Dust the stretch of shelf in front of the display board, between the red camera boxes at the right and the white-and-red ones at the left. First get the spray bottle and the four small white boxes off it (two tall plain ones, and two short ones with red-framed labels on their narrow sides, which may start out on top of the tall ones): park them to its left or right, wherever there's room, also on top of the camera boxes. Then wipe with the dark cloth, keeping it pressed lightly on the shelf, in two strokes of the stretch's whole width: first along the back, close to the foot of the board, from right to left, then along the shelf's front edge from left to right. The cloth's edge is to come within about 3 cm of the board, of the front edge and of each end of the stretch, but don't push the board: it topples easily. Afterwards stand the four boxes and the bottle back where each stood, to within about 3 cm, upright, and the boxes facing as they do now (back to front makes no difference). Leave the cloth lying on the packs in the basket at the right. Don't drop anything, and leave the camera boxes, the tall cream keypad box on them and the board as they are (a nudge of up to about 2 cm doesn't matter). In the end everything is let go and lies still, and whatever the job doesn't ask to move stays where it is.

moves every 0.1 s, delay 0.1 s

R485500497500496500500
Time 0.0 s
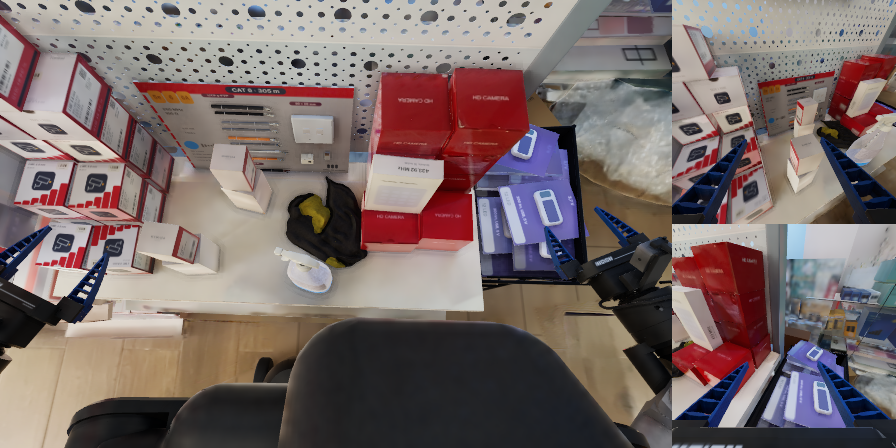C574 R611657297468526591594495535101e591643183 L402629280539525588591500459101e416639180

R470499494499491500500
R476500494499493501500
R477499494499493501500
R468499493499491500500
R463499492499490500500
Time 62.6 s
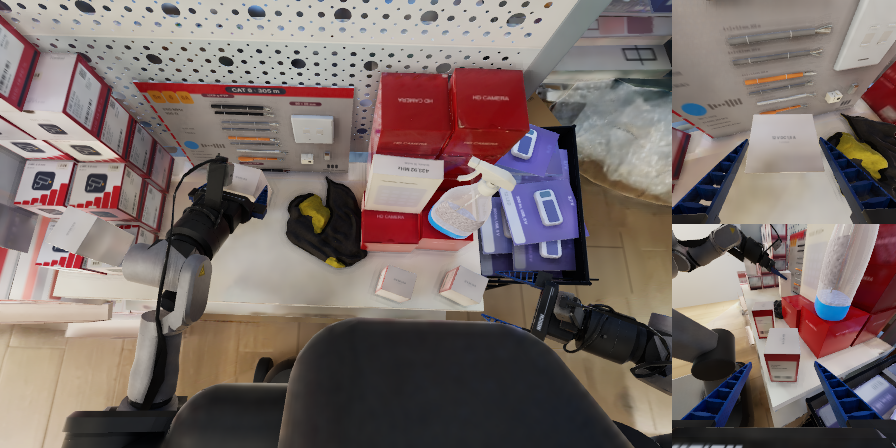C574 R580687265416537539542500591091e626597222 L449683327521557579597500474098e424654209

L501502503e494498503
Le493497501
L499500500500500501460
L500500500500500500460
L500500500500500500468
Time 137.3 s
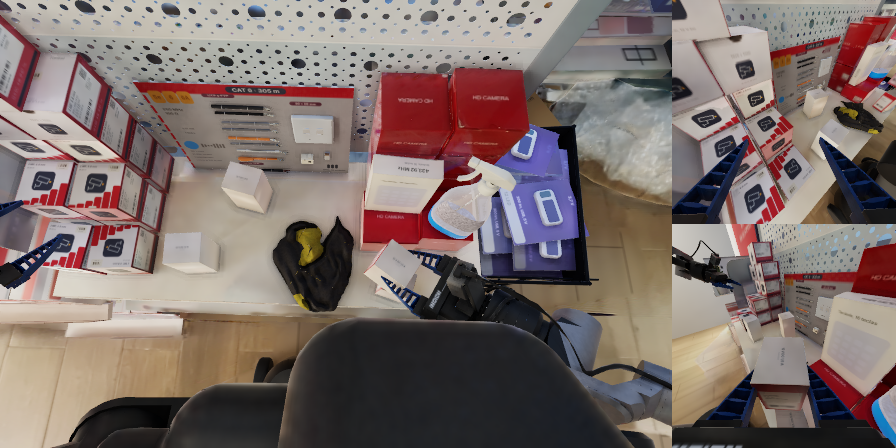C574 R522654277418529550554509584053e626597211 L375642293555542572579500439098e381582206

R463478524501494500490e490535525
R464474525501496500490e487532530
R467473527502498498490e484529534
R469469528503500498490e482525536
R472467526502501499490e480520537
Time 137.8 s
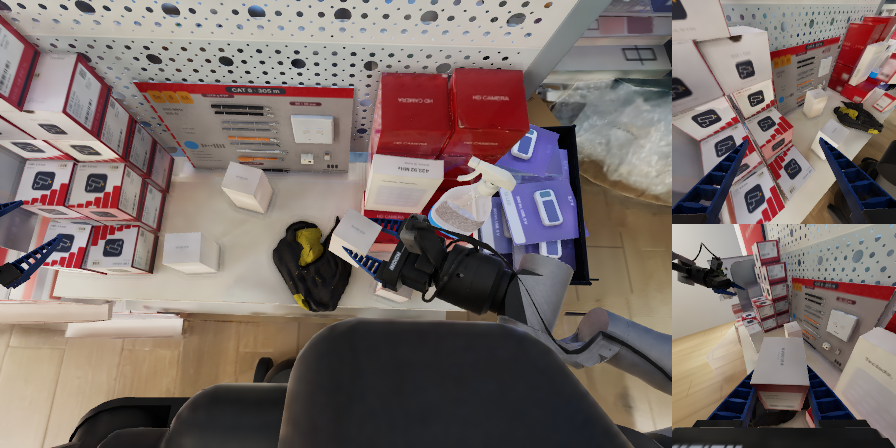C574 R506645289416533543549510587053e620614224 L375642293555542572579500439098e381582206

R475466524503502500490e480515535
R479467522503504501490e480511532
R483470519502504501490e481507529
R486473514502503501490e484504524
R490479510502503501490e488502518
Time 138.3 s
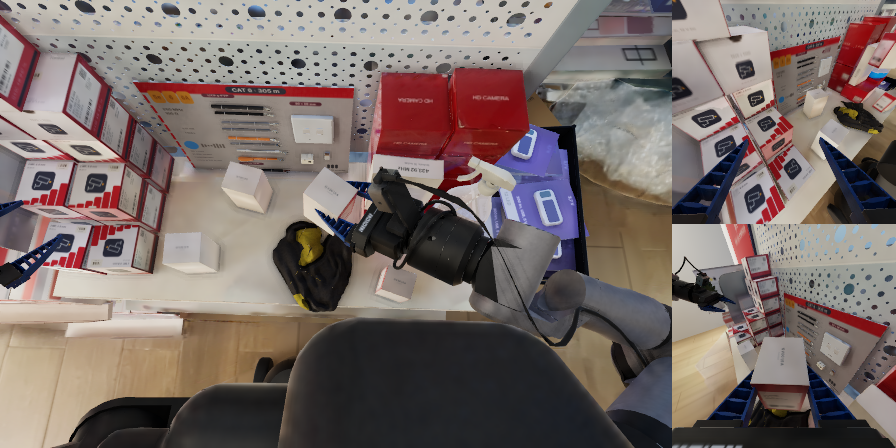C574 R496631300419533549555509583053e612621239 L375642293555542572579500439098e381582206

R493486506e492501511
R496493502e497500505
R499497500
hold
hold
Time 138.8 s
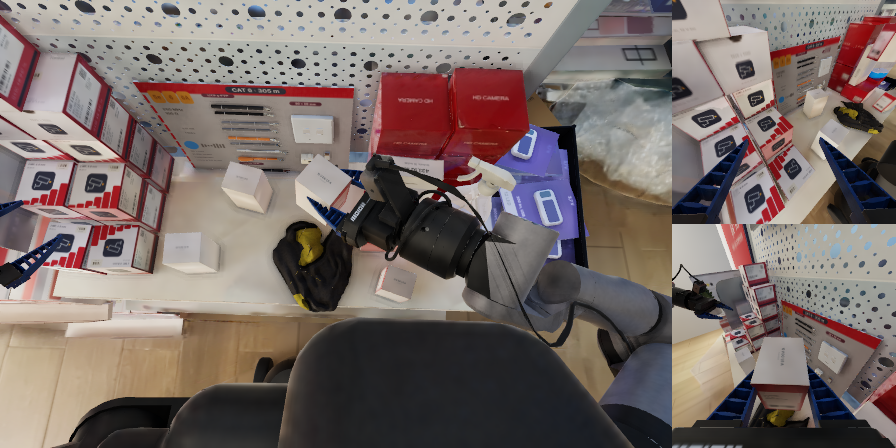C574 R494627303420532551556508582053e608621245 L375642293555542572579500439098e381582206

hold
R496499501e497501502
R488502505500498501490e491505508
R475506509499496503490e481510515
R462509511497494504490e471513522
R449512508497492503490e462513527
R437515504498490503490e453511530
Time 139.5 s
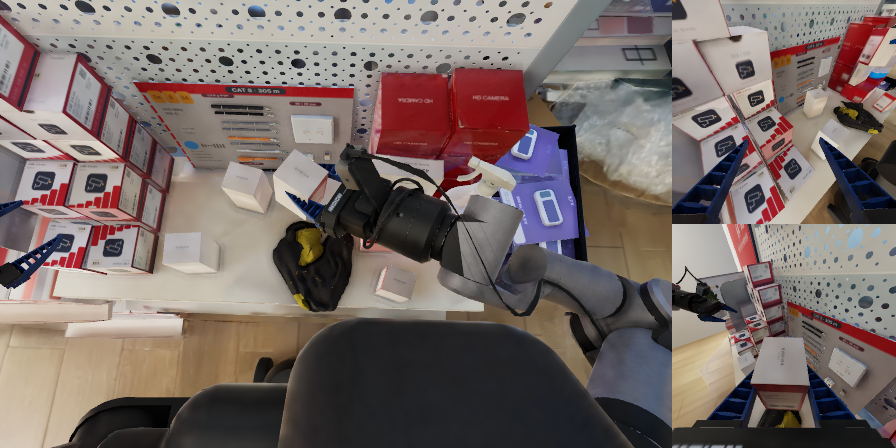C574 R482630306416530545551512585053e599625251 L375642293555542572579500439098e381582206

R427518496499487501490e446508531
R423522488500486499490e441503529
R421523479501486498490e439498525
R424525472503486496490e438494520
R430525468506486494490e441491515
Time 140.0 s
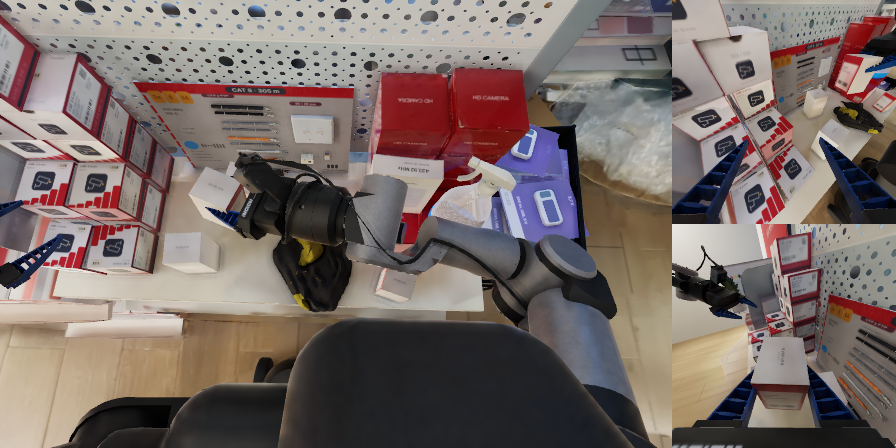C574 R441643301408531523528511595053e570627265 L375642293555542572579500439098e381582206

R440524468507487494490e447490510
R453520471506489495490e456490505
R466516478505493496490e467492502
R480509487504496497490e480494501
R492504495502498499490e492497500
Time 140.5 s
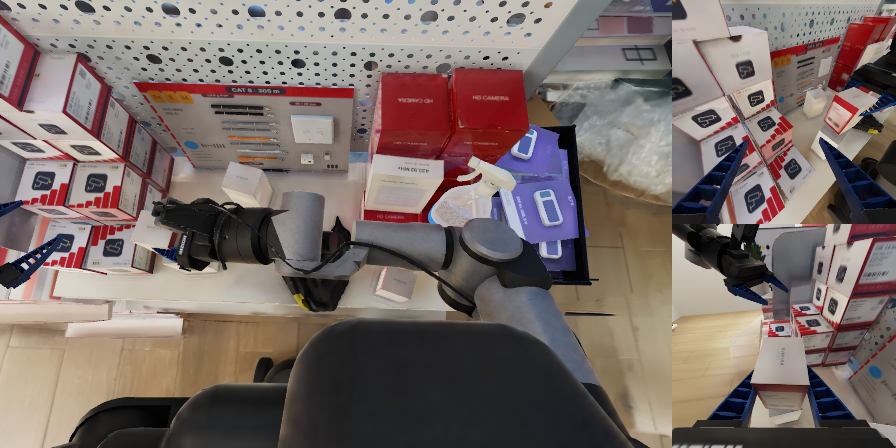C574 R420652289408537512513501599053e550624269 L375642293555542572579500439098e381582206

hold
hold
hold
hold
R500505499
R500510499
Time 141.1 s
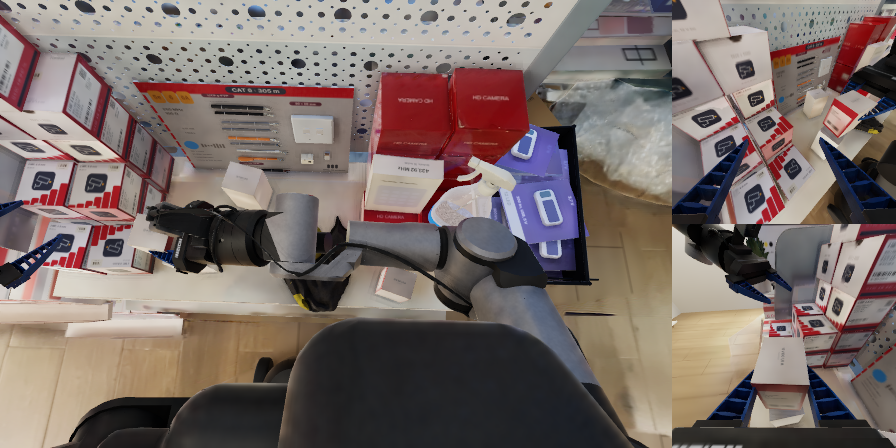C574 R419653289408537511512500599053e548624269 L375642293555542572579500439098e381582206

R500513500
R500512500
R500510499
R500509499e499497502
R500505500e500495503
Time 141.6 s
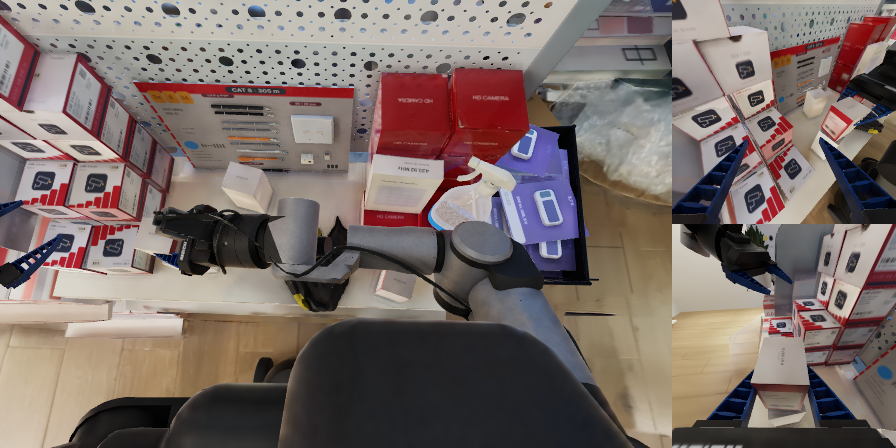C574 R419657289408537511512501599053e548625269 L375642293555542572579500439098e381582206

R501502501
R501500501501500500539
R501500501500500500539
R500500501500500500530
R501501501500500499510
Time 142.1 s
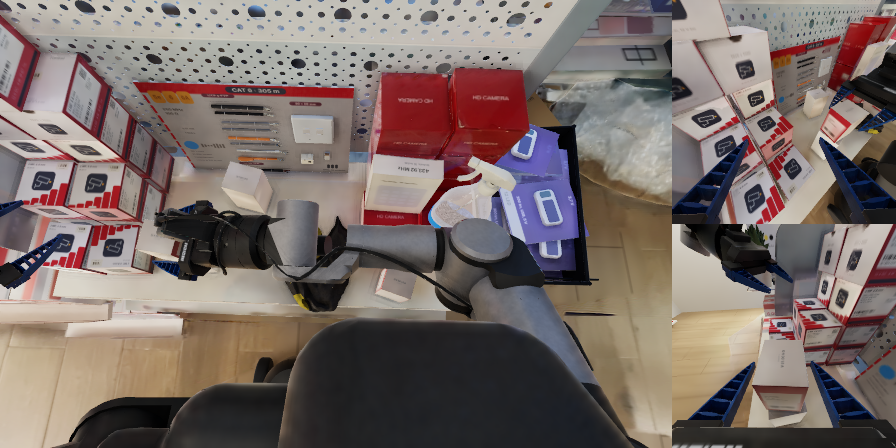C574 R419658289408537511512500599090e548624269 L375642293555542572579500439098e381582206

hold
hold
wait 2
R510496499
R518493498
R517493499
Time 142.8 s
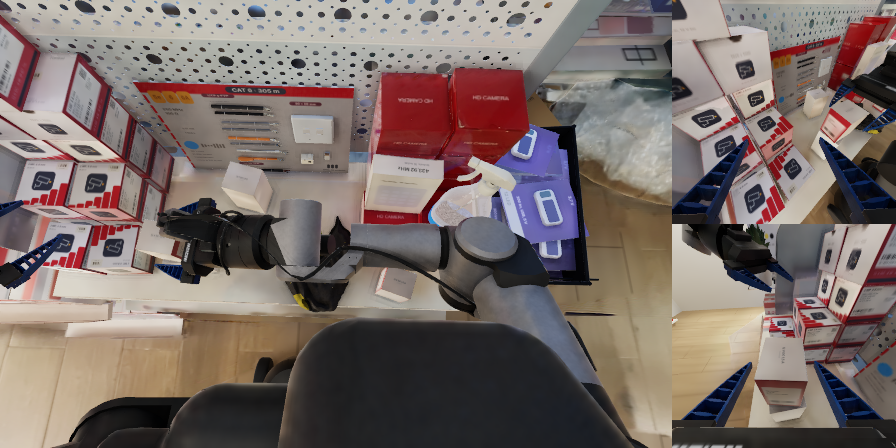C574 R422657288408538511512500599091e551623270 L375642293555542572579500439098e381582206

R514494499
R512494499
R511495500
R508496500
R507497501
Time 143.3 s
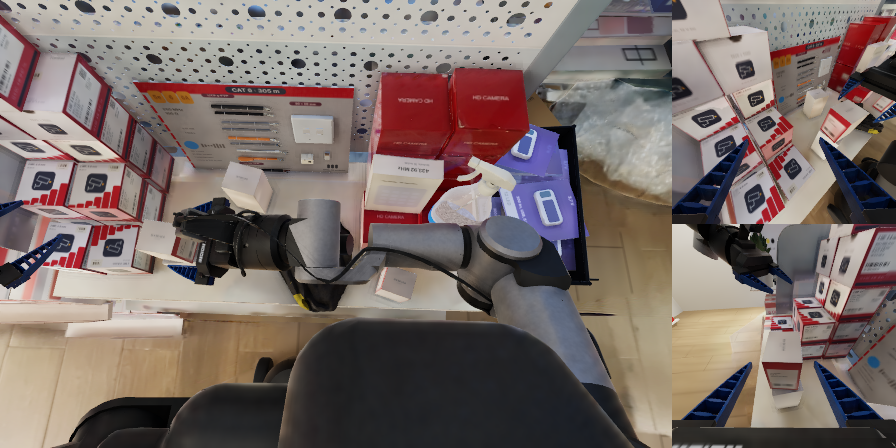C574 R428655287408538511512500599091e557624270 L375642293555542572579500439098e381582206

R506498501
R505498500
R505498500
R505498500
R504498501
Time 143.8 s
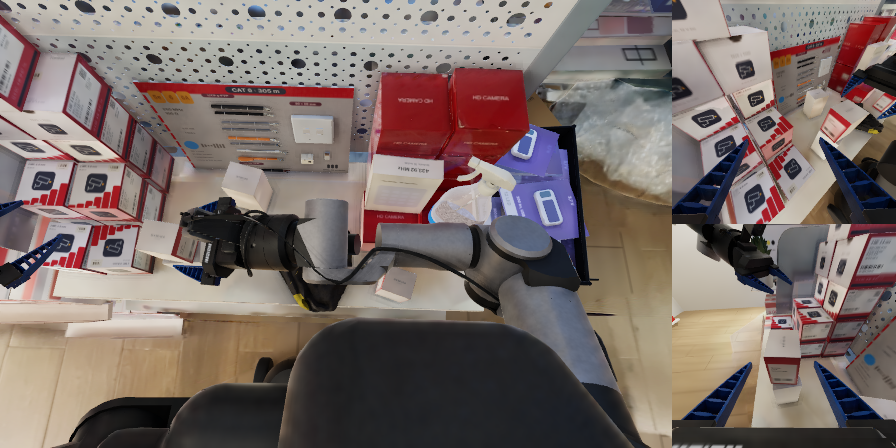C574 R431654287408538511512500599091e560623270 L375642293555542572579500439098e381582206

R502499501
R500499501
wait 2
R515500499500501499500
R530501497500501497500
R524502498
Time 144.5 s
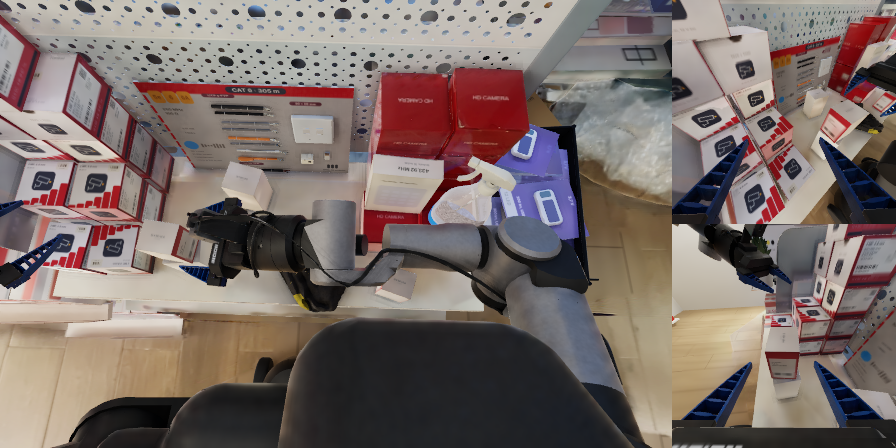C574 R435653286409539511512500599091e564623270 L375642293555542572579500439098e381582206

R523501498500501498500
R531501497499502496500
R537502499499502496500
R525500499
R525502499500501497500
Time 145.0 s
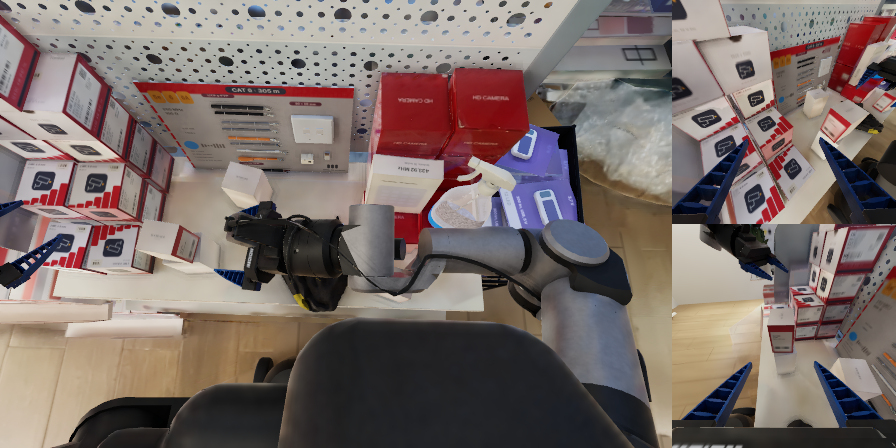C574 R450654285411544513514500599091e578621268 L375642293555542572579500439098e381582206

R531502499500501496500
R537502500500502496500
R525502500
R525503500499501497500
R532503499499501497500
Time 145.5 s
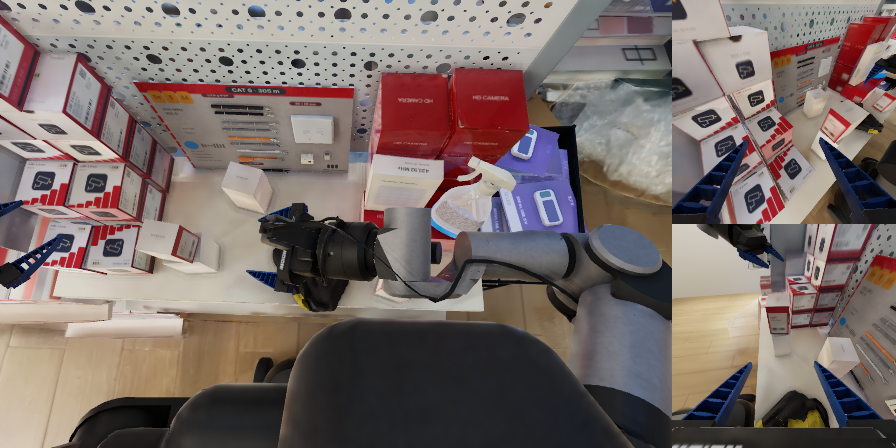C574 R464655284414549515517500599091e590617265 L375642293555542572579500439098e381582206

R536504500500502496500
R525504499499501497500
R525505498499501497500
R531505496500503497500
R536506495499503496500
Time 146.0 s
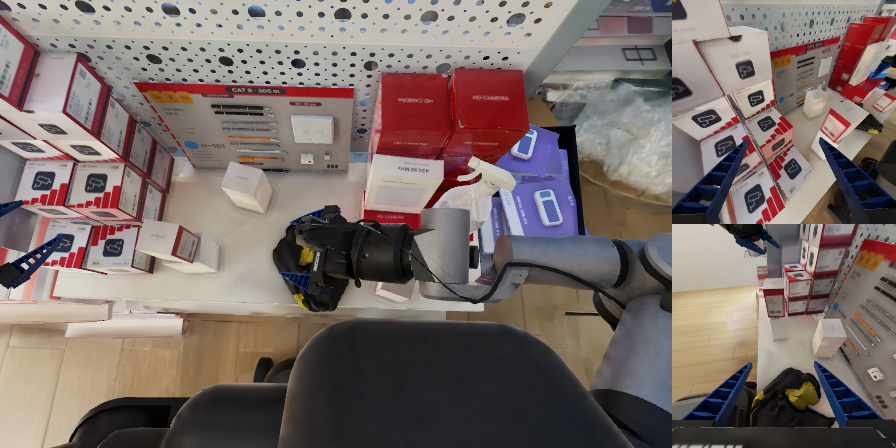C574 R479657284418554516519500598091e601610260 L375642293555542572579500439098e381582206

R525505496499502497500
R524506496500503497500
R529508492499504497500
R535511492499504496500
R524507494499503497500
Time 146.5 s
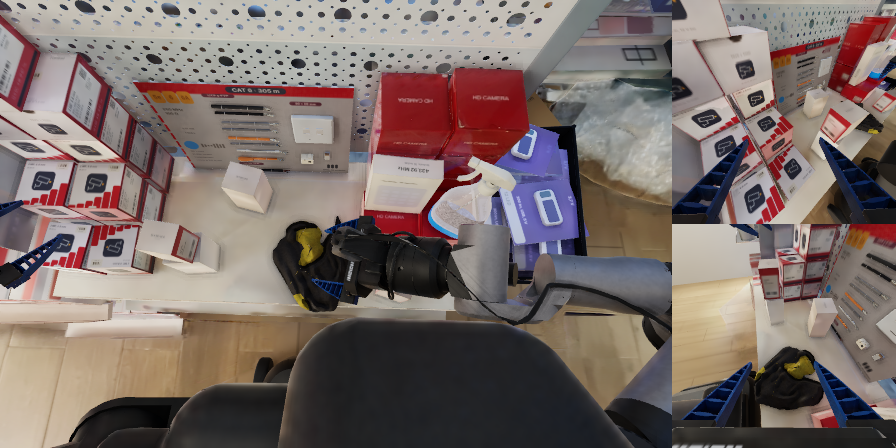C574 R495660280422560520525500597091e611605251 L375642293555542572579500439098e381582206

R523510493499503497500
R527513491499503496500
R532517490498503495500
R522511493499502497500
R522512494499502496500
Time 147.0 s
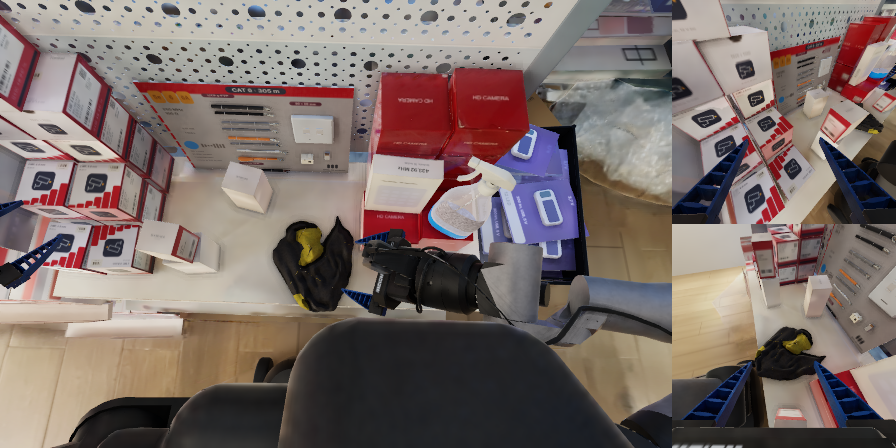C574 R508666277428565523530500595091e619600241 L375642293555542572579500439098e381582206

R527515492498502495500
R532518491498502495500
R522512493498501497500
R523511494498501496500
R528511495499501495500
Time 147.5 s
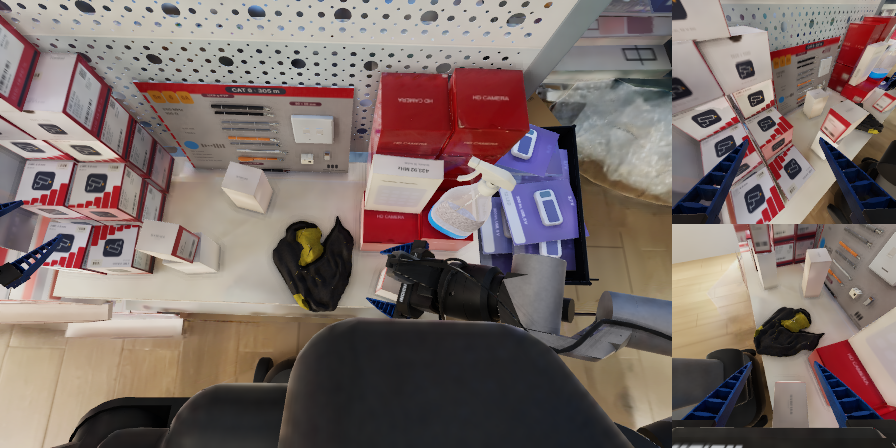C574 R521673273433571522532500595091e622594235 L375642293555542572579500439098e381582206

R530511495498502494500
R525509496498501495500
R520507497499500497500
R516505498500501498500
R513504499500501498500
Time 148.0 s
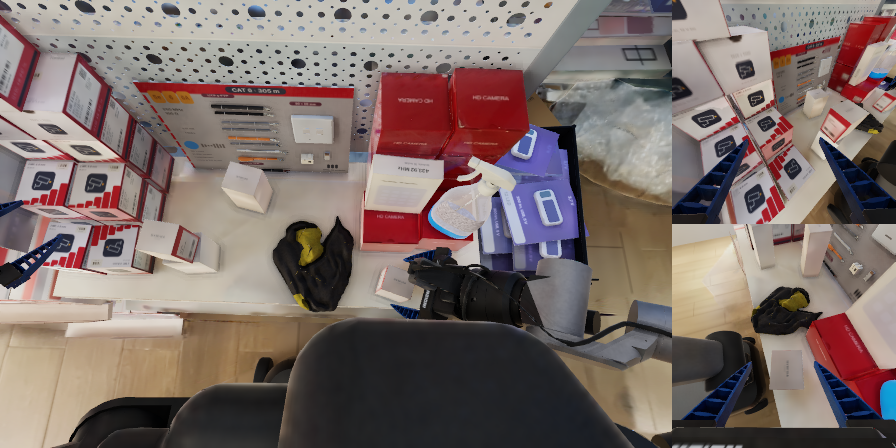C574 R533677270439576521533500594091e624587230 L375642293555542572579500439098e381582206

R511504498499500498500
R509503499
R507502500
R506502500500500499500
R506502500
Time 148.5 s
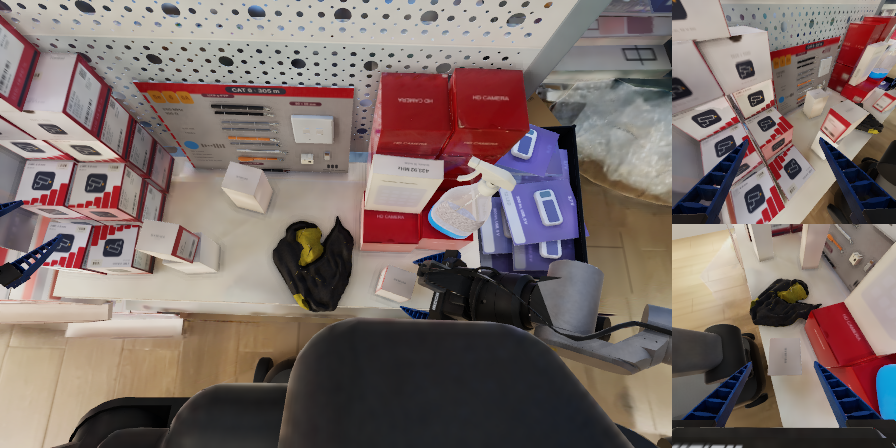C574 R537679269441578521533500594091e625584228 L375642293555542572579500439098e381582206

R506502500
R506502500500501499500
R504501500
R502501499
hold
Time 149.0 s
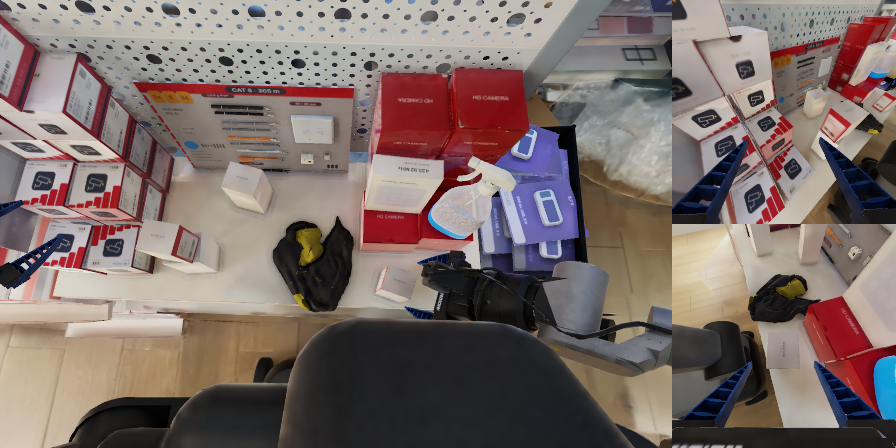C574 R539680269442579521534500594091e625584227 L375642293555542572579500439098e381582206

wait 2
R495510502
R489521504
R485526504
R484525504
R489516502
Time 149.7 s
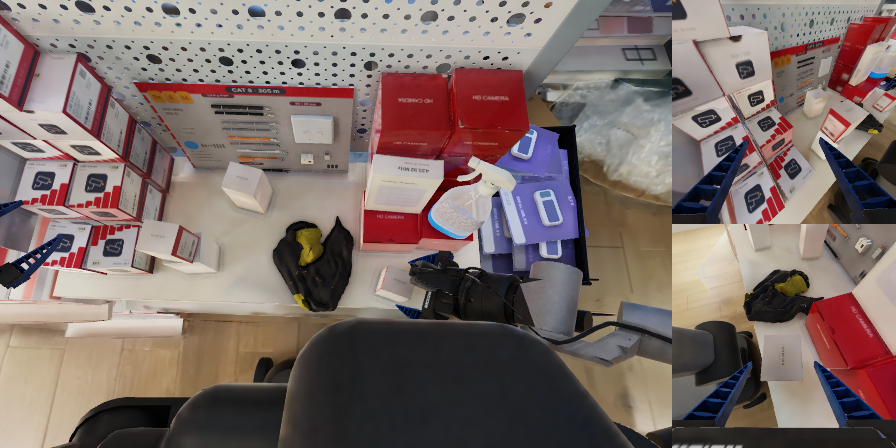C574 R534689271442579521534499594091e624593231 L375642293555542572579500439098e381582206

R492511501
R493512503
R495508502
R499503501
R500501501500500500460
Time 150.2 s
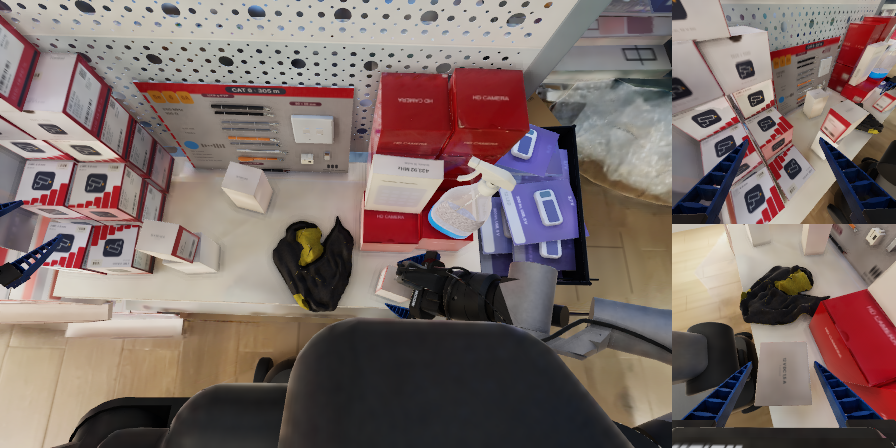C574 R532693271442579521534500594091e622600234 L375642293555542572579500439098e381582206

R500500501500500500460
R500500500500500500460
R500500500500500500475
R500500500500500500482
R500500500500500500484
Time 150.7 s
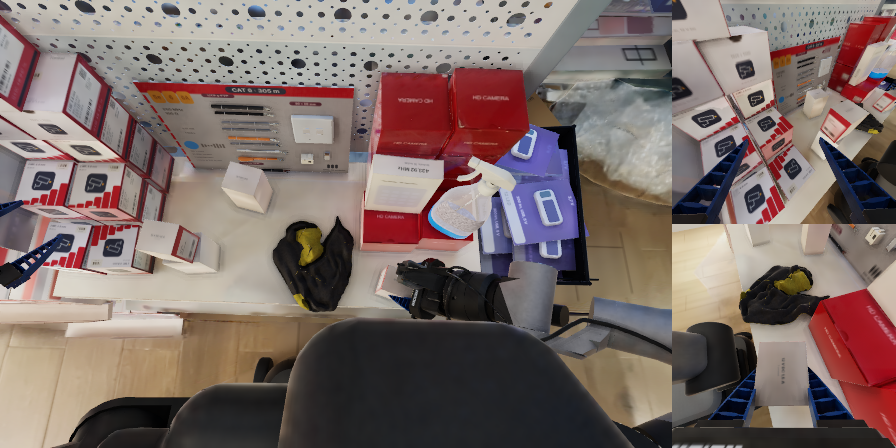C574 R532693271442579521534500594050e622600234 L375642293555542572579500439098e381582206

R500500500500500500485
R500500500500500500485
R500493500
R500487500
R499481501
R499479502
R499487502
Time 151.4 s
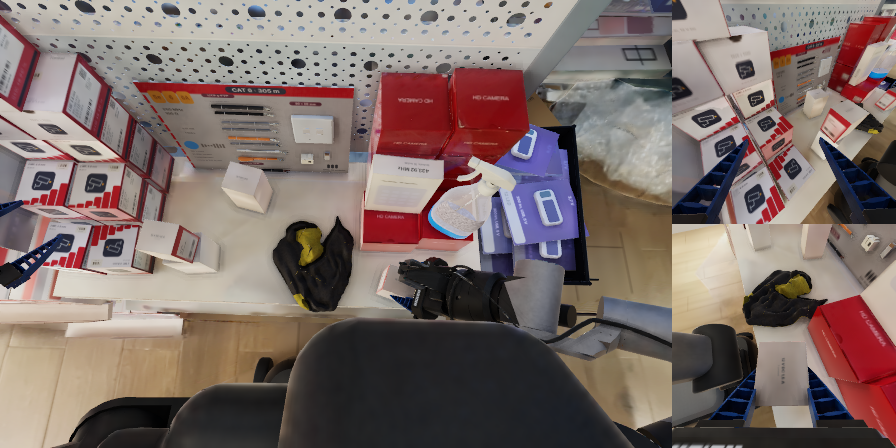C574 R532688271442579520534500594050e623597233 L375642293555542572579500439098e381582206

R500495501
hold
hold
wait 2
R486492503
R473486506
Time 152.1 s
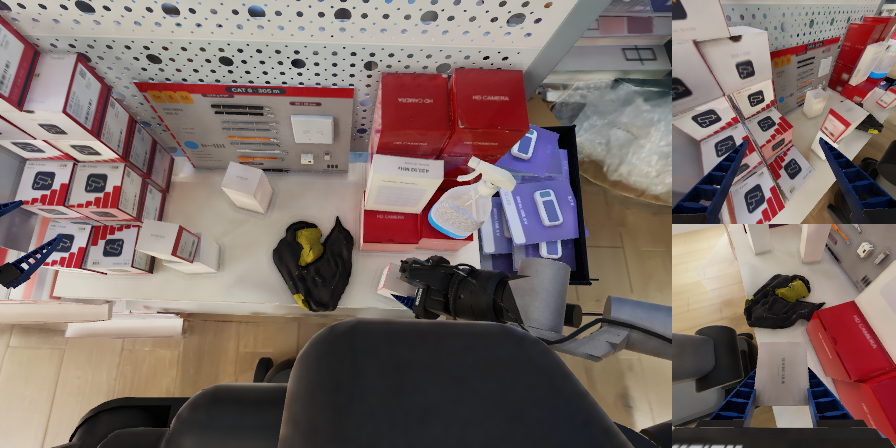C574 R531685271442579521534500594050e623595234 L375642293555542572579500439098e381582206

R476487505
R477488505501498501490
R473486508500498500490
R466482509500497501490
R477487507
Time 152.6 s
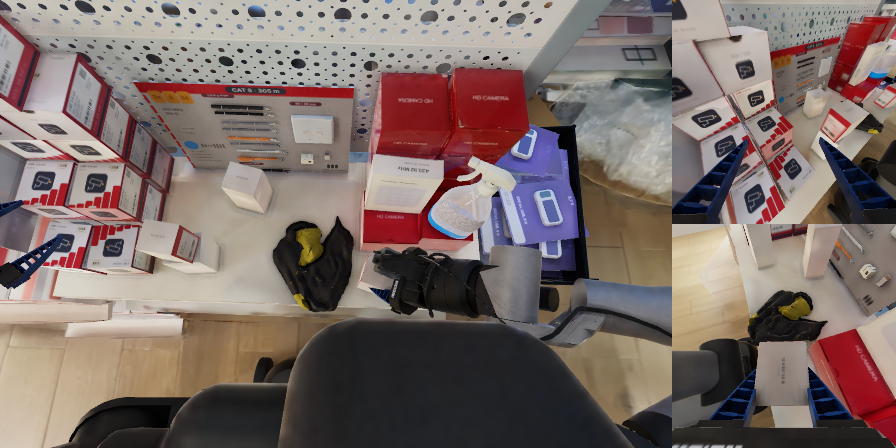C574 R517678275442579519532501595050e617601244 L375642293555542572579500439098e381582206

R478488510501498500490
R473488513
R467483516501498501490
R478488511
R479489513501498500490
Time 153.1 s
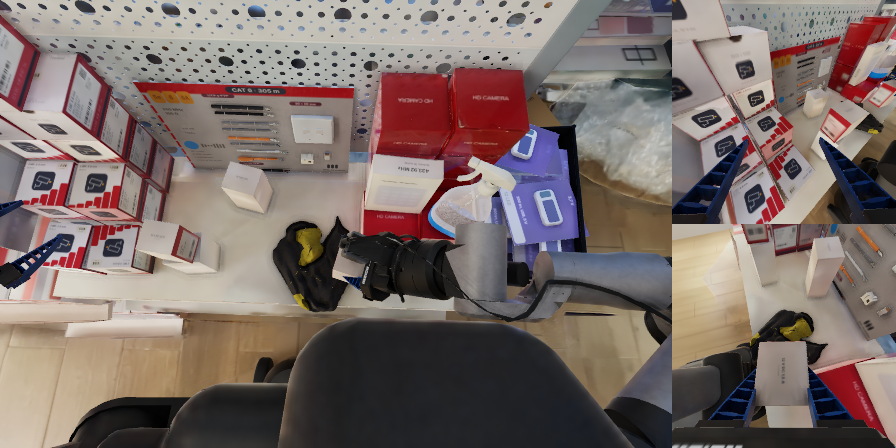C574 R506673280441579517529501596050e609604254 L375642293555542572579500439098e381582206

R475489516
R469485520501497500490
R480490514
R480490516
R476489518500498500490
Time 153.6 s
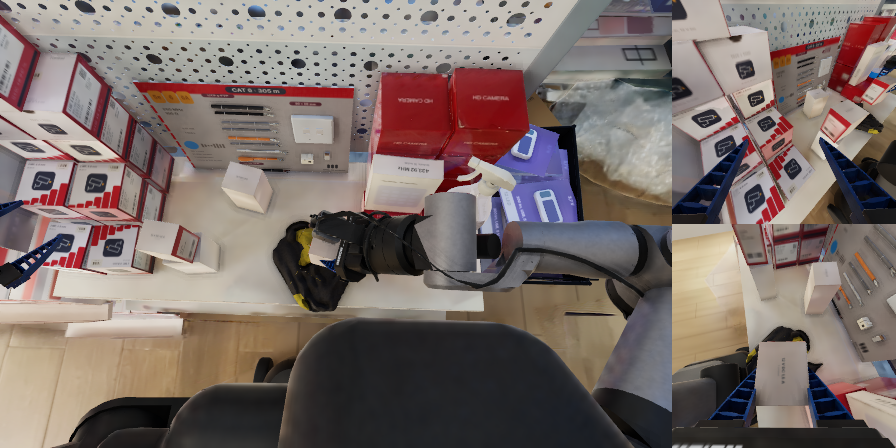C574 R494668287441579515526500597050e599603264 L375642293555542572579500439098e381582206

R471486521501497501490
R481491516
R481492516501499500490
R476491520500498500490
R471488523500498501490
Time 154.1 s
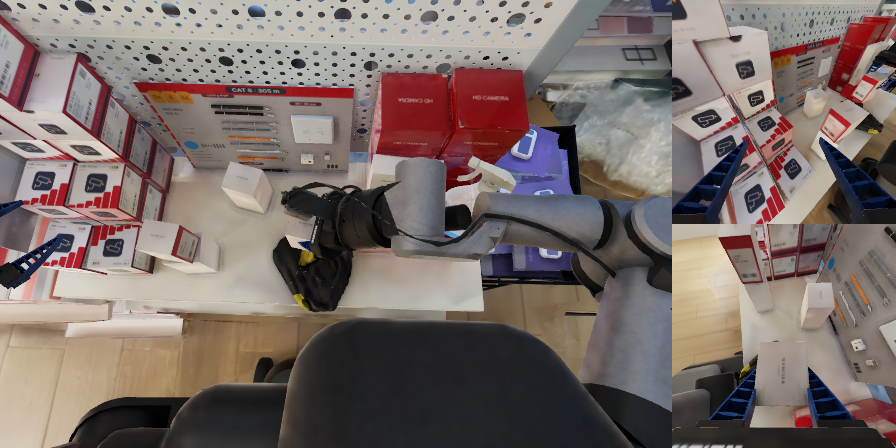C574 R483663296440579513522500598050e588602271 L375642293555542572579500439098e381582206

R481491516
R481492516501499500490
R476492520500498500490
R471490524500498500490
R481493517
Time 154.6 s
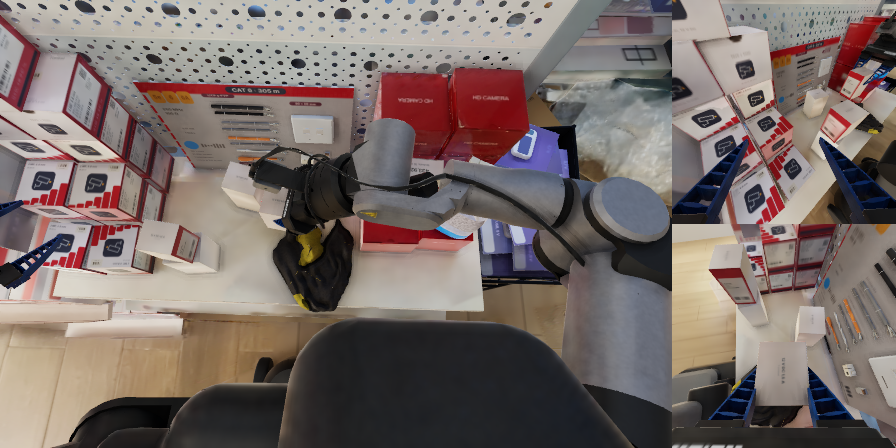C574 R471659305439579511518500598050e575600276 L375642293555542572579500439098e381582206

R481494516500499500490
R477494520500498500490
R472491524500498501490
R481494517
R482494517
